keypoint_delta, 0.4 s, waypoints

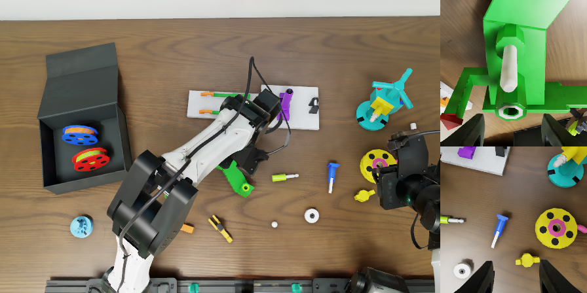R 309 703 192, -11 82 56, 98 0 19, 33. L -32 832 288, -36 92 17, -46 -1 -89, 40. Camera 915, -2 94 33, 100 2 0

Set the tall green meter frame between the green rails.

R500500500496500499504500501 L491525504504501505500501497
